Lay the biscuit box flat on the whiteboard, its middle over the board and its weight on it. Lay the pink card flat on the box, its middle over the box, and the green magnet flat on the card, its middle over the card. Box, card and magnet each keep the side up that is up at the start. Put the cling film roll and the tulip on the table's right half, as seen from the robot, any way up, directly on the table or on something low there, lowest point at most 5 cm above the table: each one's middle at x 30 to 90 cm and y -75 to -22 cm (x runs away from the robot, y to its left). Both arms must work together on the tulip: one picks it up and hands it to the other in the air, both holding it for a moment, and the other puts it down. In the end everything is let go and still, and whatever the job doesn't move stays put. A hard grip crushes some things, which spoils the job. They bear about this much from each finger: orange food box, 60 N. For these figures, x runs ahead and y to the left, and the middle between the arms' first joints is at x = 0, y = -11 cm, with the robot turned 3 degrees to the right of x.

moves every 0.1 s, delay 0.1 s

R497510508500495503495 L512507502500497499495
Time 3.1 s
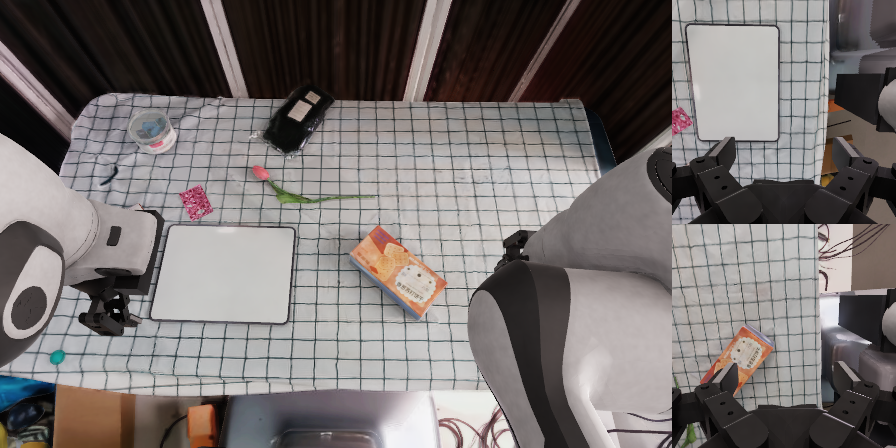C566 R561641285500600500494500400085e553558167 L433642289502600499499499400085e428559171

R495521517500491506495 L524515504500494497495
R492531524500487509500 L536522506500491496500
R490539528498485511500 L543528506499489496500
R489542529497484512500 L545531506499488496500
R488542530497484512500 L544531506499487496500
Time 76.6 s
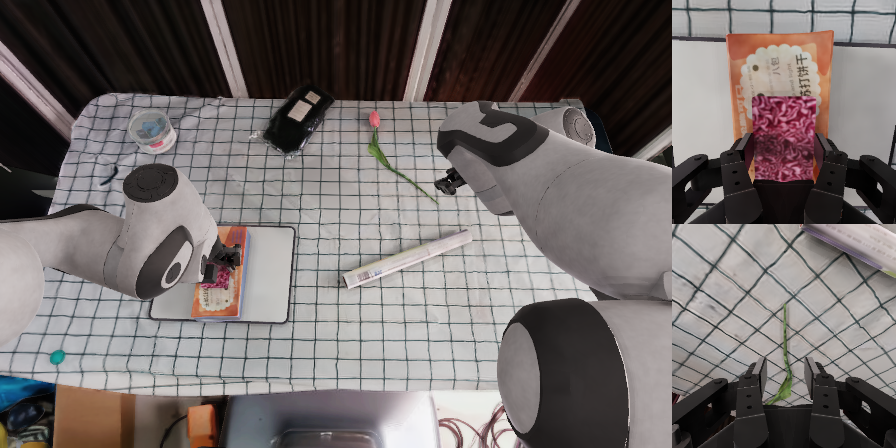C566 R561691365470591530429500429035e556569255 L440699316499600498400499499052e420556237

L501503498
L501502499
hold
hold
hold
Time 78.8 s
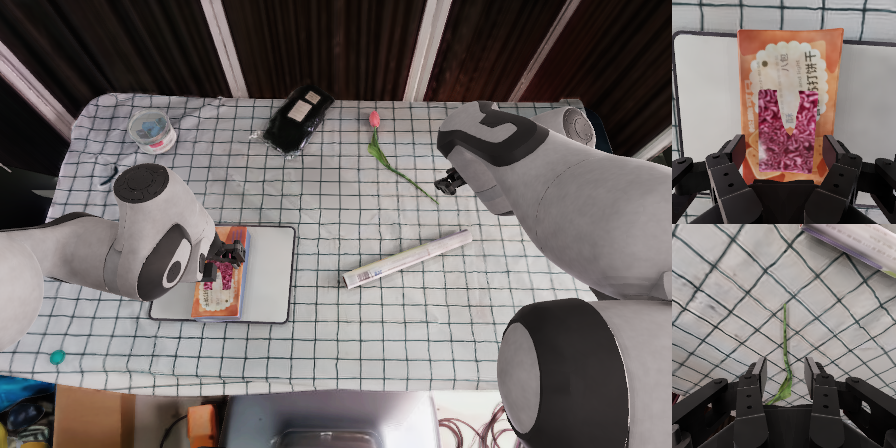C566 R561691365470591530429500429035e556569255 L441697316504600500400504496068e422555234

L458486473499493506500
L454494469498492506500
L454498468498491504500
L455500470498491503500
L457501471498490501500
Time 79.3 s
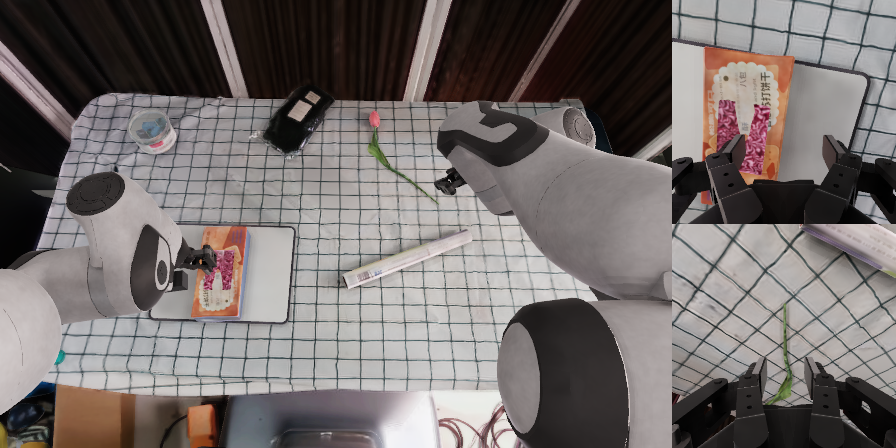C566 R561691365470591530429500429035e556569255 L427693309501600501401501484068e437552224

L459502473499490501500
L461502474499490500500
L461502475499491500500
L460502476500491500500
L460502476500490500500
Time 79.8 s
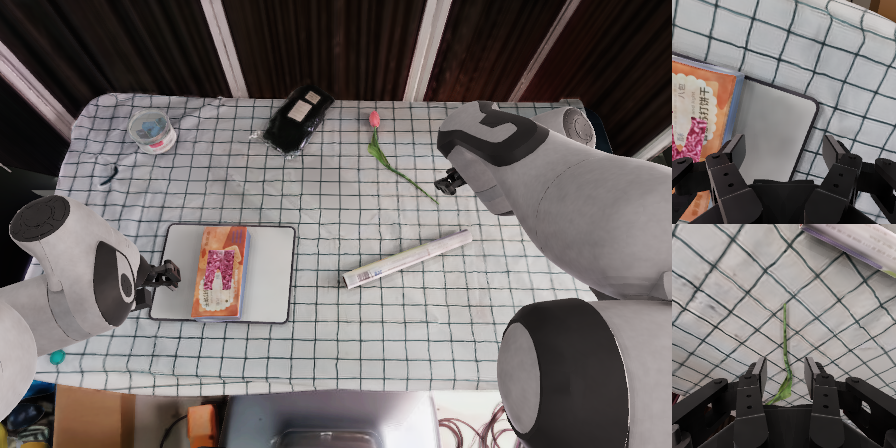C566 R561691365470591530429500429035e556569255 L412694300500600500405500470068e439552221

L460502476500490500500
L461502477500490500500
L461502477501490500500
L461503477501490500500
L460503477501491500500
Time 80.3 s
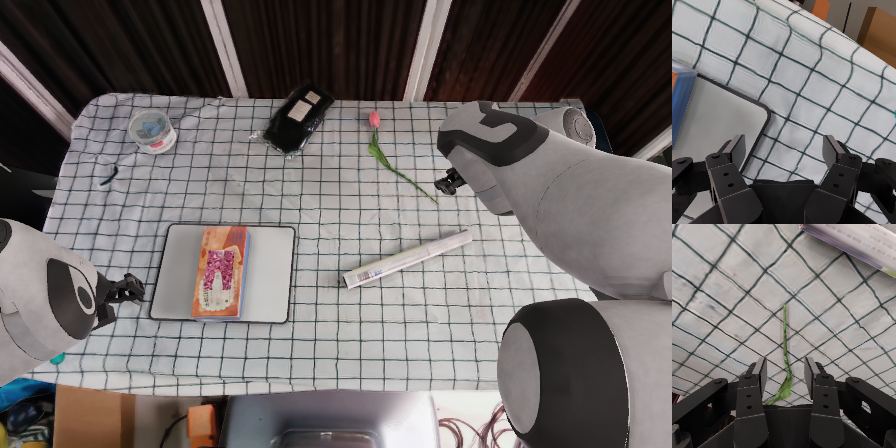C566 R561691365470591530429500429035e556569255 L396695292500600499410500456068e437552220

L460503477500491500500
L460504477500491500500
L460504478500491500500
L460506478500491500500
L461507478499491499500
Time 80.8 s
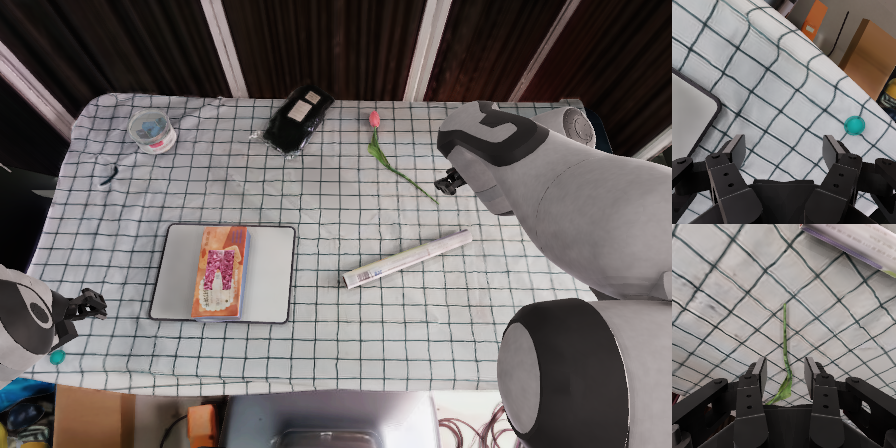C566 R561691365470591530429500429035e556569255 L381695283499600500418500442068e434551220

L473507485499495499500
L475507488500495499500
L477506492500495499500
L477506493500495499500
L482505496500496498500
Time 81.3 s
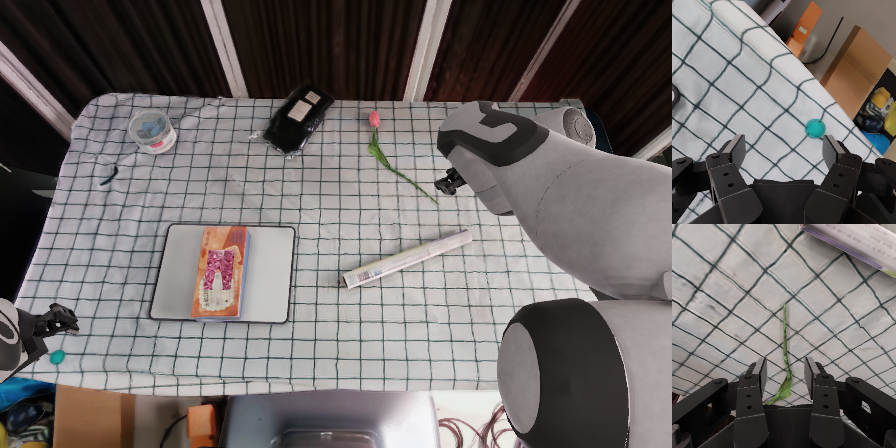C566 R561691365470591530429500429035e556569255 L370696276499600500424499435068e430551220

L484505497500496498500
L486505498500496498500
L487505498500497499500
L487505498499497499500
L488505499499497499500
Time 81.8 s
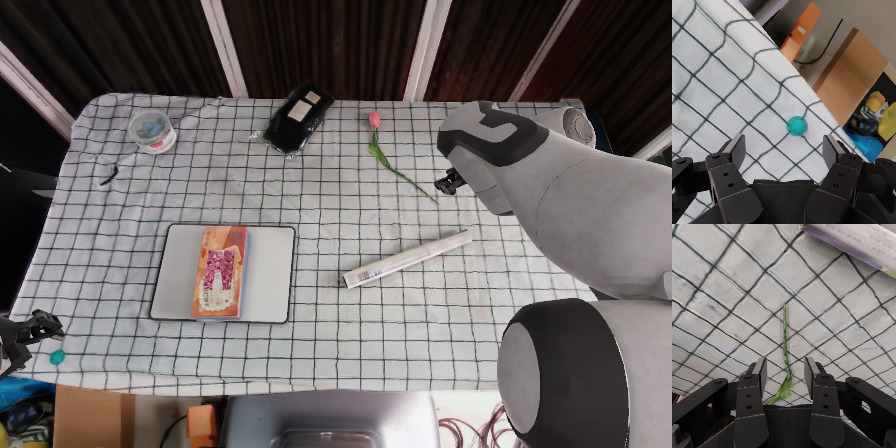C566 R561691365470591530429500429035e556569255 L365696273499600500427500432068e426551220

L489505500500497499500
L489505500500497499500
L490505500500497499500
L492505501
L495504502
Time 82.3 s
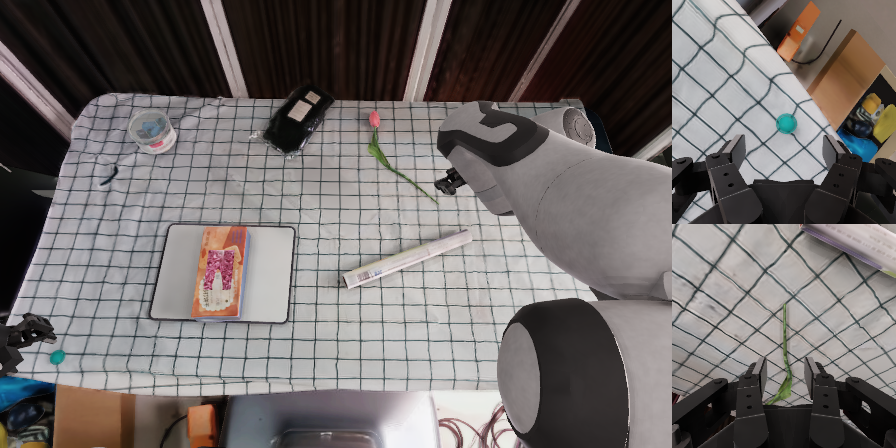C566 R561691365470591530429500429035e556569255 L362696271499600500429500429068e424551220

L496504503
L497504503
L497504503
L497504503
L498504503
L499503503
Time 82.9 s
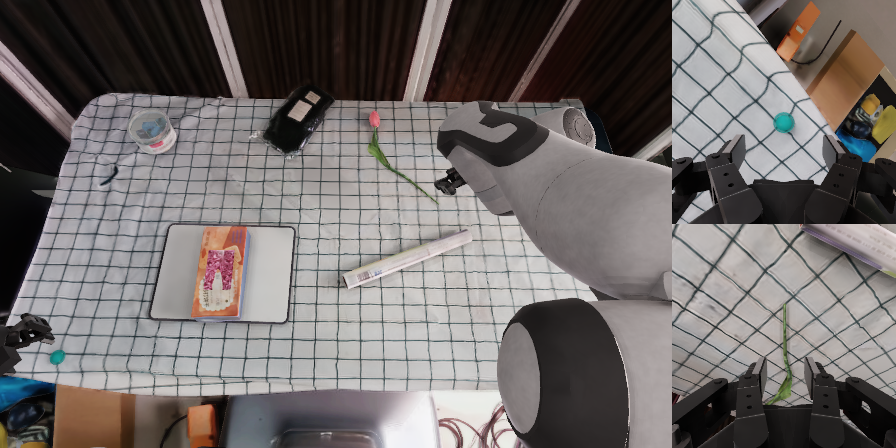C566 R561691365470591530429500429035e556569255 L361697272499600500430500429068e423552221

L500502502
hold
hold
hold
hold
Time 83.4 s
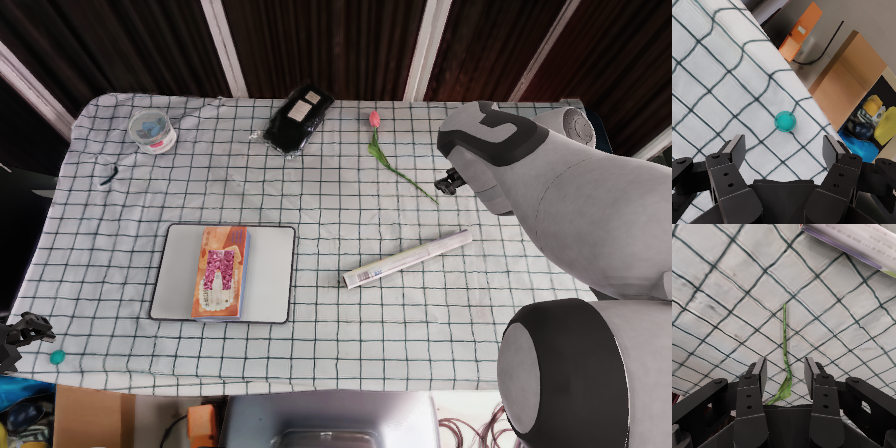C566 R561691365470591530429500429035e556569255 L361698272500600500430500429068e420552221

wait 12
L501500498
L499513500499500500481
L497525503499500500481
L496526504500500499485
L497532505502499497494
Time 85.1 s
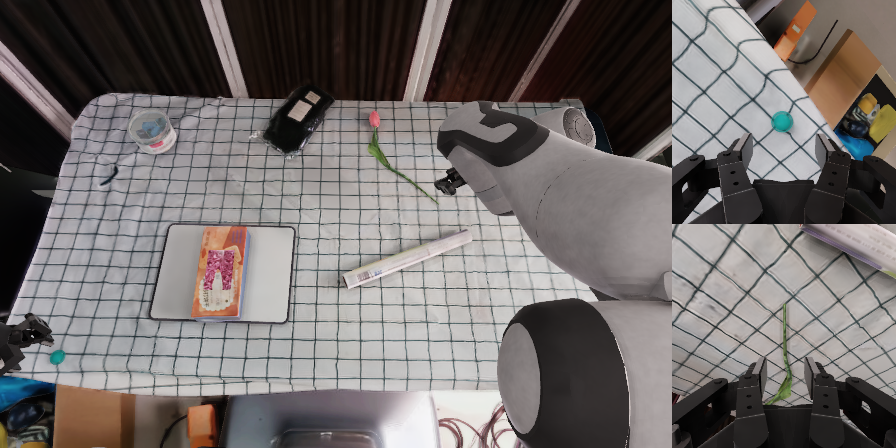C566 R561691365470591530429500429035e556569255 L360700272498600498429497429050e417552221

L497532505502499497500
L496529505502499497500
L497527506502499497500
L497523507502499498500
L497520507
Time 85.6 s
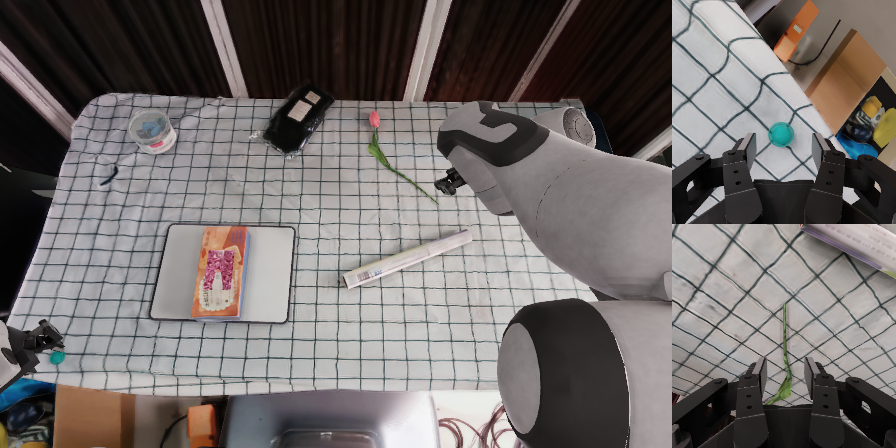C566 R561691365470591530429500429035e556569255 L361709271499600498430498429050e407555223

L498518508
L498513508
L498513507
L498513506
L498514505
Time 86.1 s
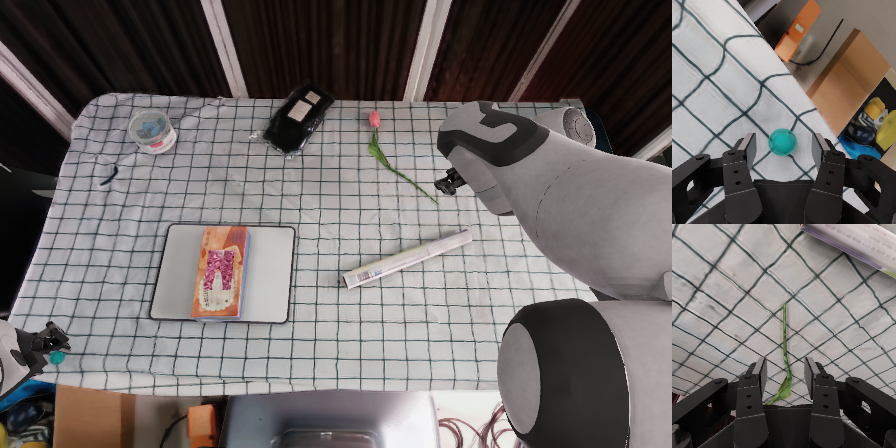C566 R561691365470591530429500429035e556569255 L361712271499600499430498429050e402557224

L498512505
L498510506
L497508506
L496506507
L496505507
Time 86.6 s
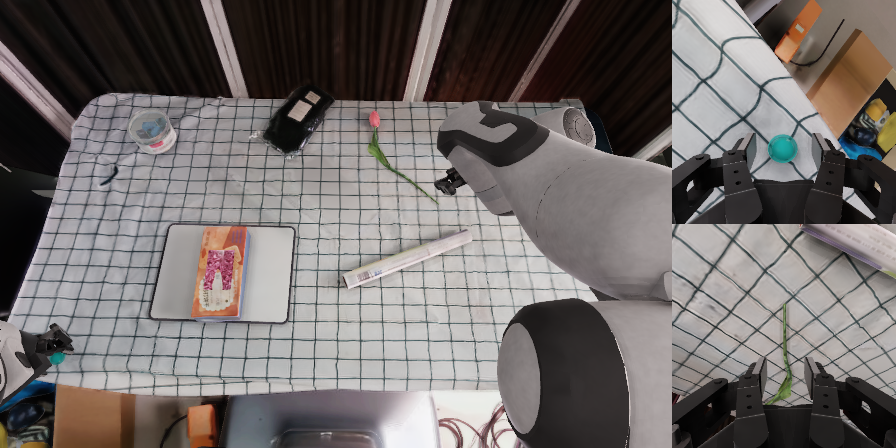C566 R561691365470591530429500429035e556569255 L362714270499600499430499428050e400558224

L496505507
L497505506
L498505504
L499503502
hold
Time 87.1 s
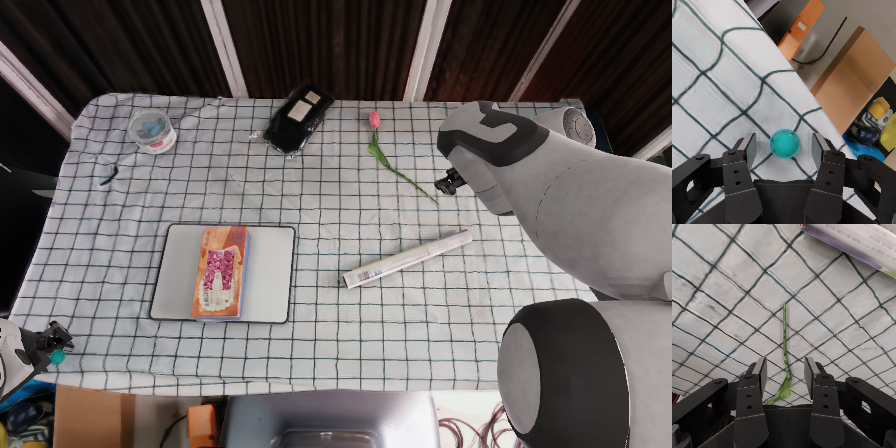C566 R561691365470591530429500429035e556569255 L361715272500600500430500428050e398559225

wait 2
L500498499
L500498499
L500498499
L500498499
L500498499
L500498499
L500498499
L500498499
L500499498
L501499498
L501500498
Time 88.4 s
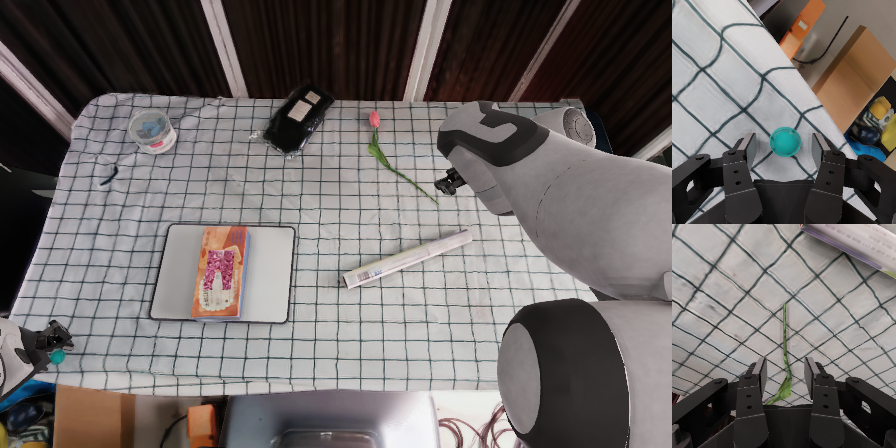C566 R561691365470591530429500429035e556569255 L360715272500600500430500428050e397559225

L502500498
L502500498
L501500498
hold
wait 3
L500500500500500500460
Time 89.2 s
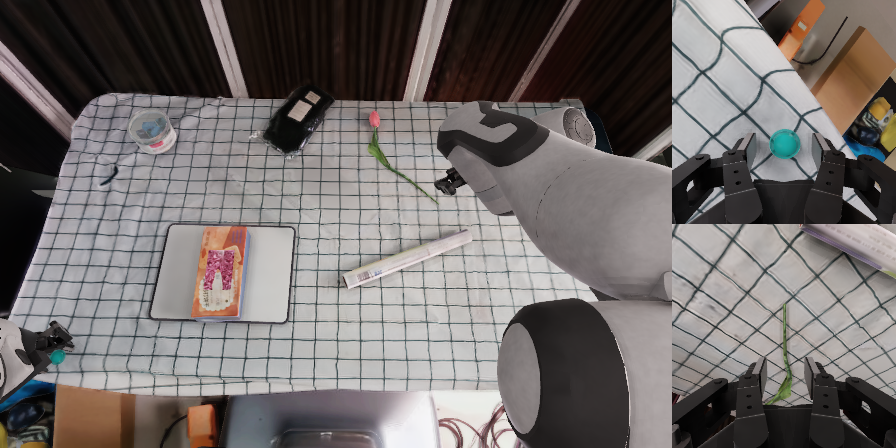C566 R561691365470591530429500429035e556569255 L361715272500600500430500428050e398559225

L500500500500500500460
L500500500500500500460
L500500500500500500463
L500500500500500500472
L500501500500500499473
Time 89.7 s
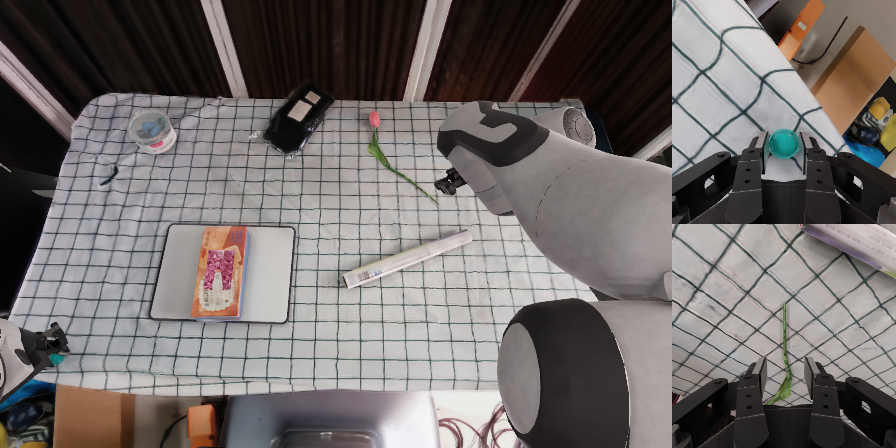C566 R561691365470591530429500429035e556569255 L361715272500600500430500428027e398559225

L500501500500500499473
L500501500500500499473
hold
hold
L501501502
L501501501
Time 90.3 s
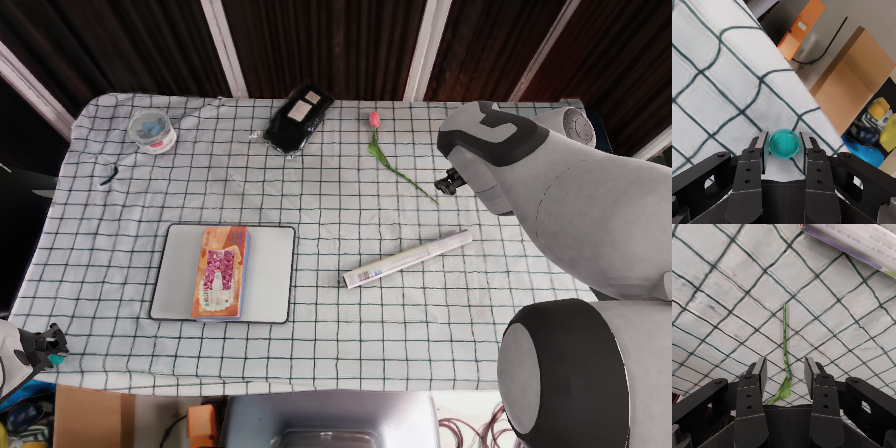C566 R561691365470591530429500429035e556569255 L360715272500600500431500428027e398558224

L503487502
L504473502
L513466506
L521463508
L532469510498501503490
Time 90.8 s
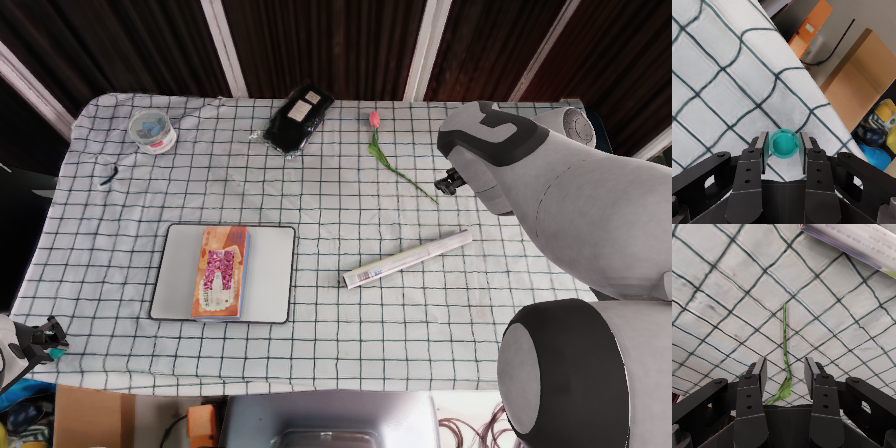C566 R561691365470591530429500429035e556569255 L363710275503600502431503428027e403556224

L538476512498501503490
L541481513498501503490
L541485515
L541486516
L540487517
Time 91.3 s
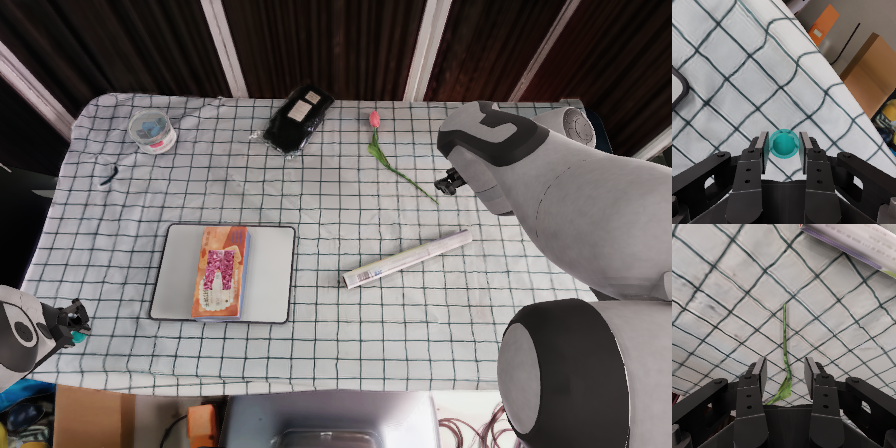C566 R561691365470591530429500429035e556569255 L377703282502600501429502430027e419553224

L540487518499498502490
L541487519499497502490
L541487519499497502490
L541487519499497502490
L541487520499497502490
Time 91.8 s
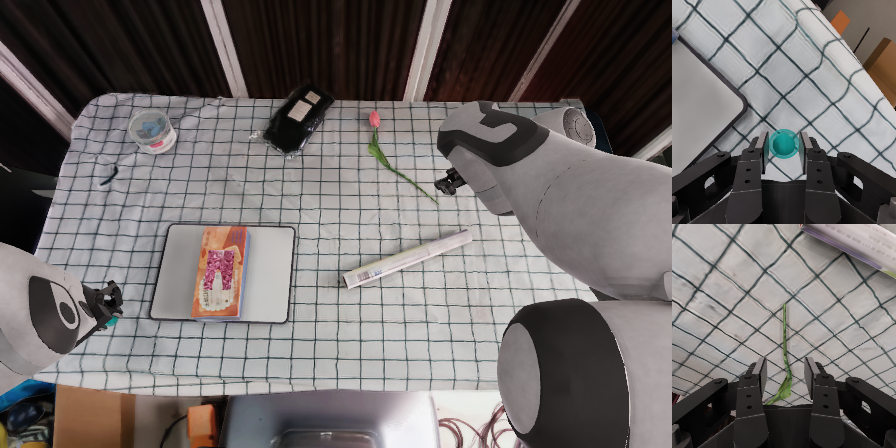C566 R561691365470591530429500429035e556569255 L392700289502600500428501431027e428552224

L540486521500497502490
L540486523500496501490
L540485524500496501490
L541486524500496501490
L541486525500497501490
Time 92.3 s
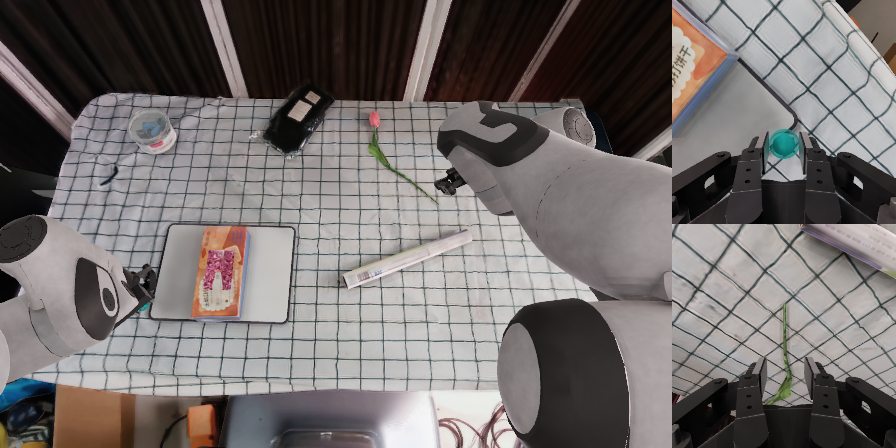C566 R561691365470591530429500429035e556569255 L408698297501600500428500431027e435552223

L542486525500497501490
L542486525500497501490
L542487525500497501490
L541487525500497501490
L541489524500497501490
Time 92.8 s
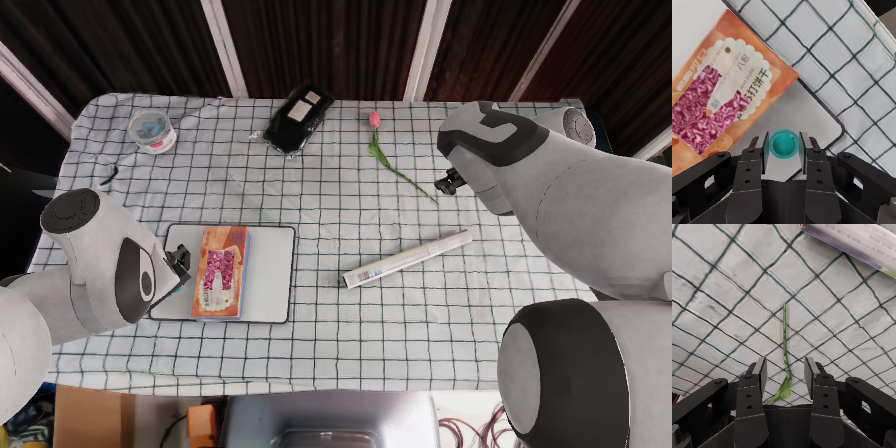C566 R561691365470591530429500429035e556569255 L423694305501600500428501430027e438552222

L540490524499497501490
L529494519
L527498518
L524502516
L523504515499497499490
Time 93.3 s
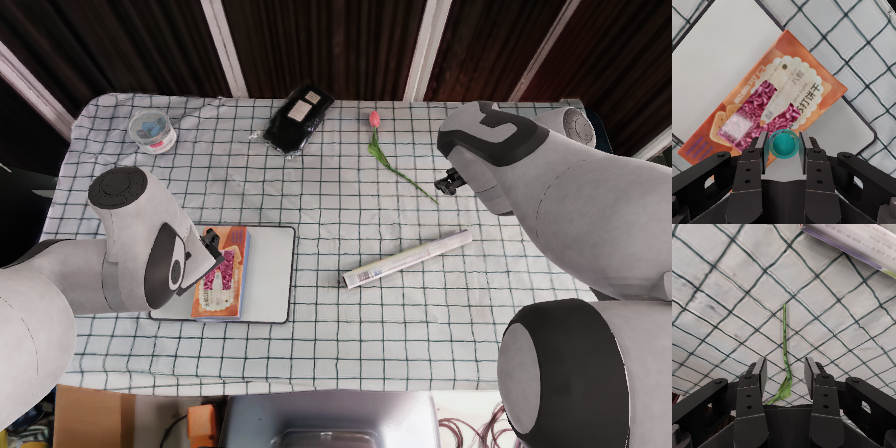C566 R561691365470591530429500429035e556569255 L436691312499600500428500430027e437552224

L518509513499497498490
L512512510
L508513509
L505513508
L503510509501498499490
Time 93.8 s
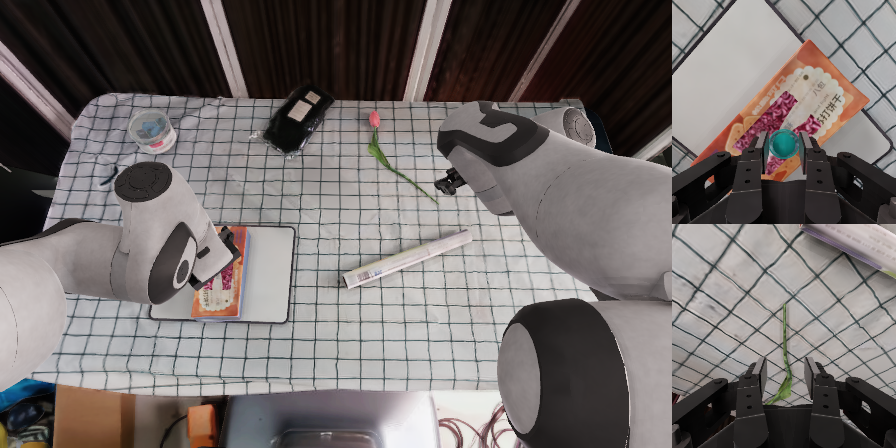C566 R561691365470591530429500429035e556569255 L441694313499600498429498430027e430553229

L502510508
L502510508
L503511507502498499490
L503509507502497499490
L503507507502497499490
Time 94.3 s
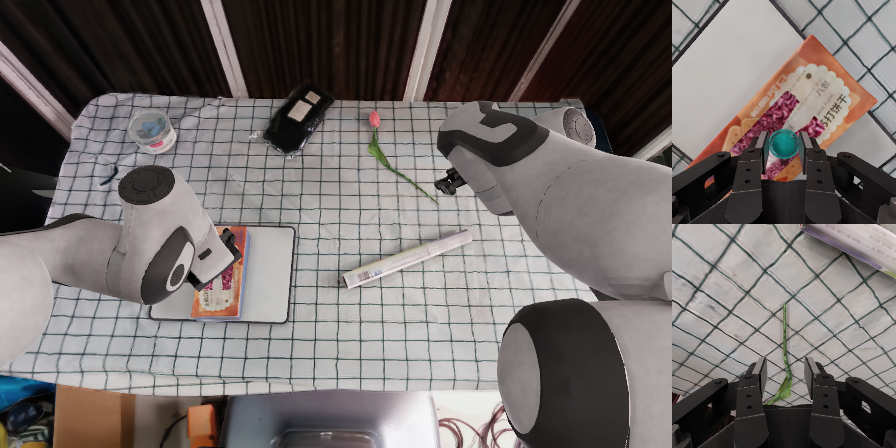C566 R561691365470591530429500429035e556569255 L440698314500600498428499430027e425554233

L503504507
L503502507
L502501507
L502501507
L502501505
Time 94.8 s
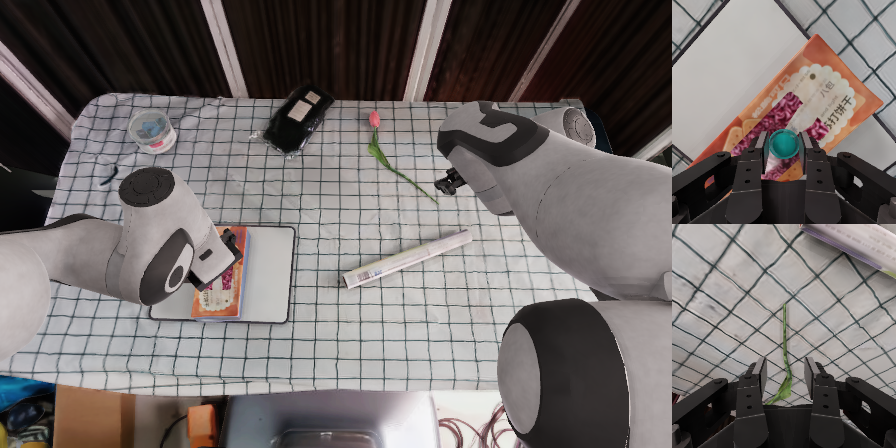C566 R561691365470591530429500429035e556569255 L441698314500600499429500429027e423555234

L502502503
L501501502
hold
hold
hold
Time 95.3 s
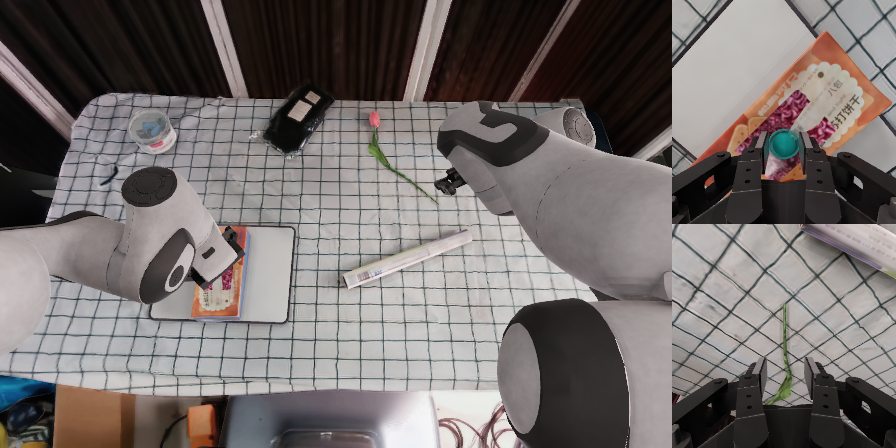C566 R561691365470591530429500429035e556569255 L441699315501600500430500428027e422555235

hold
hold
L499500499500501501517
L499500499500501501517
L500500499500500500517
L500500499500500500511
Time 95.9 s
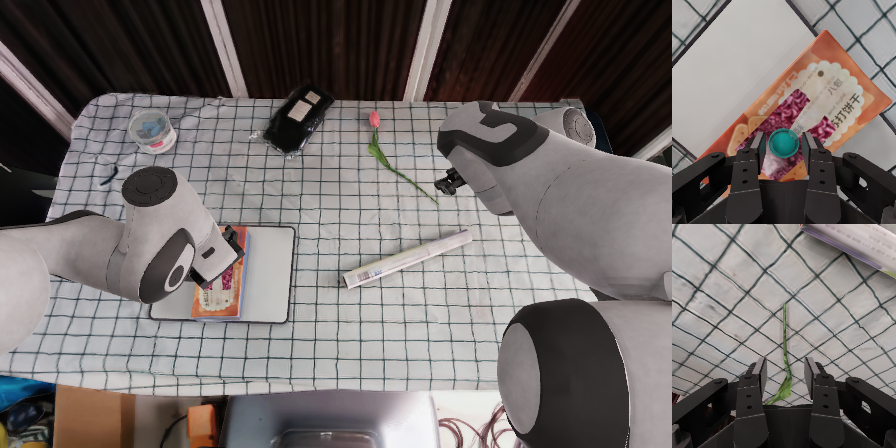C566 R561691365470591530429500429035e556569255 L441699316500600500430500429038e422555235

hold
hold
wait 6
L500489499
L500477499
L499467499
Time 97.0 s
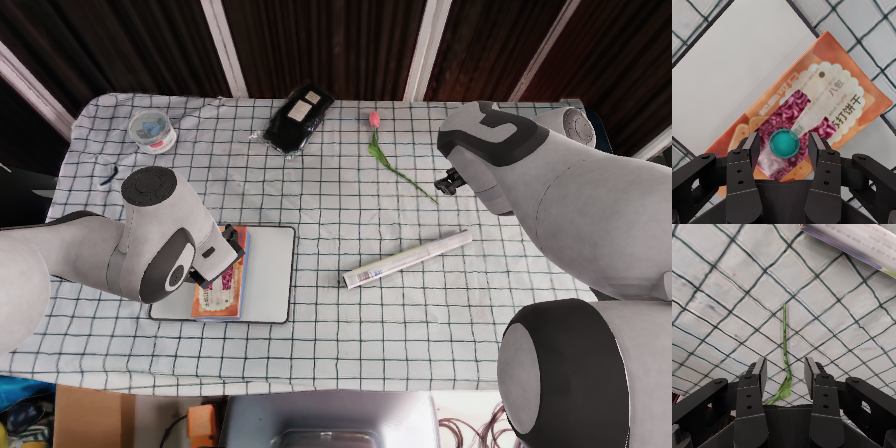C566 R561691365470591530429500429035e556569255 L442698316502600500431501428044e423555234

L495460497499502503500
L492457496499503504500
L492455496499503504500
L495455496499503504500
L497455496499503503500
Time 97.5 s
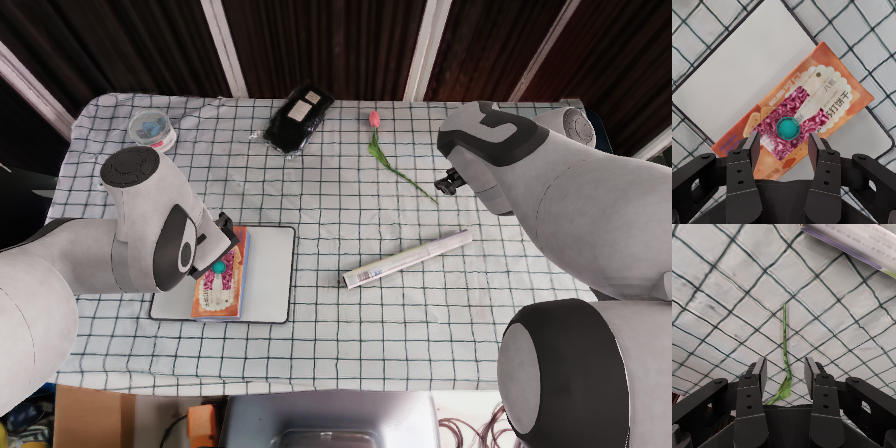C566 R561691365470591530429500429035e556569255 L442685316502600500432502427044e439552223

L498467496499503502500
L499478497
L499489496
L500495496498502498500
L501497496498502498500
